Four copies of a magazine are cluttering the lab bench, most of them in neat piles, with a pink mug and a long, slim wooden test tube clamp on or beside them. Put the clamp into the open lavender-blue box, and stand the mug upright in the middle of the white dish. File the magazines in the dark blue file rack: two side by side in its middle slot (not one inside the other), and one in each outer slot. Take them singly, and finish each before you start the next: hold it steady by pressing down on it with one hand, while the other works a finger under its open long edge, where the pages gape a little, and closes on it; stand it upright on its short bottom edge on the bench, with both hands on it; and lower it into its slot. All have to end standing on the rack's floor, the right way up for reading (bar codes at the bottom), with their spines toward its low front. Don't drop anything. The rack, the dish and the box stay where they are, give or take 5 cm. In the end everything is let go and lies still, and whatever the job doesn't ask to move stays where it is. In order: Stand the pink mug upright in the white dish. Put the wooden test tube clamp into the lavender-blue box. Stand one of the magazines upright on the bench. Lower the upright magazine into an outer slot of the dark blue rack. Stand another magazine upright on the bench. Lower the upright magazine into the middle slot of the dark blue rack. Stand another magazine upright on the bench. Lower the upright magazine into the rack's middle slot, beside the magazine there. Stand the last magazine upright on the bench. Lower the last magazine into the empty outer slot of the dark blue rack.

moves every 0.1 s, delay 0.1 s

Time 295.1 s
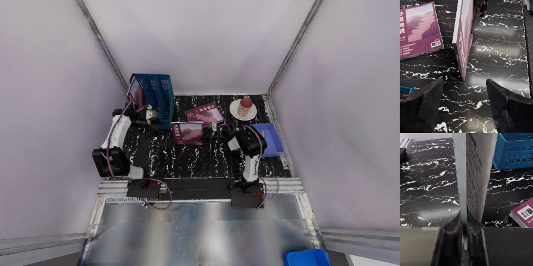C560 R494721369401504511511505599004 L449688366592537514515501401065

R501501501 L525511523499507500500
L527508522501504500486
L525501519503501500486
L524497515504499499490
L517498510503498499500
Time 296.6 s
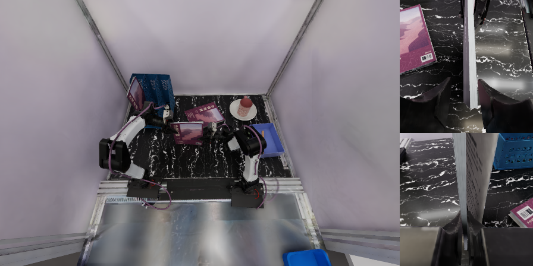C560 R494721370401503511511504599004 L466697371592538504506495400039

L502493500
L502493500
L502494499503500500461
L502493499503500499461
L502494499503500500475
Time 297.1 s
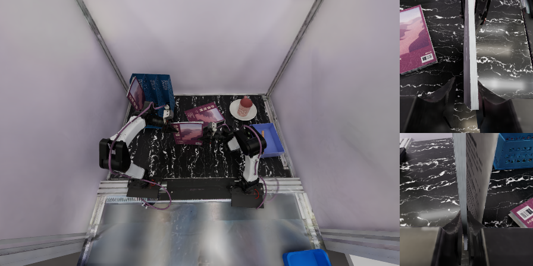C560 R494721369401503511512505599004 L467697371592538504506496400016

L501495500
L501495500
L501496500
L501496500
L501497500
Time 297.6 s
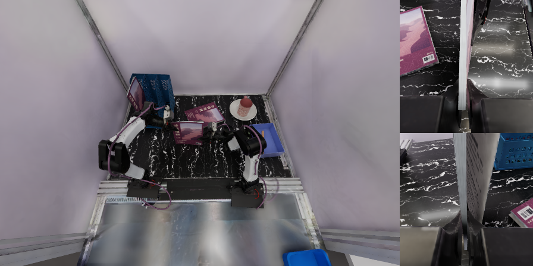C560 R494721369401503511512505599004 L467697371592539505506498400005

L501497501
L501497500
L501497500
L501497500
L501497500
L500497500
L500497500
L500497500
L500497500
L500497500
L500497500
R500501499500500499520 L500497500
R500501499500500499520 L500497500
R500501499499500500517 L501497500
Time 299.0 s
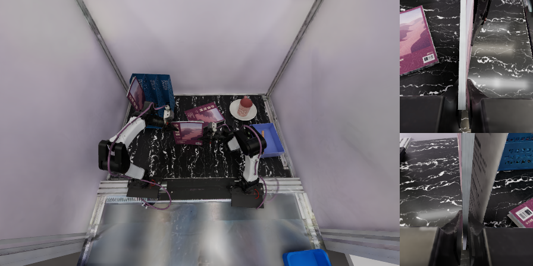C560 R494721370401503511511502599014 L467697371592539506507497400005

R500499500496501500500
R500498500496501501500
R500498499496501501500
R500497500497501501500
R514496496497499501500
